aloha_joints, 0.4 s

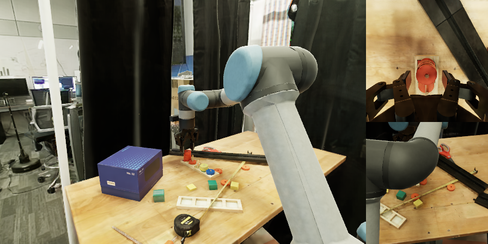R joints -204 -56 73 -106 -90 -18, 707 -163 77, 0 0 -100, -11 -99 0, 51. Camera 52 474 444, 71 -66 -25, -69 -73 -3
[-3.556, -0.982, 1.269, -1.858, -1.567, -0.306, 0.60]

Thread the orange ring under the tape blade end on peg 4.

[-3.551, -0.986, 1.248, -1.830, -1.575, -0.300, 0.60]
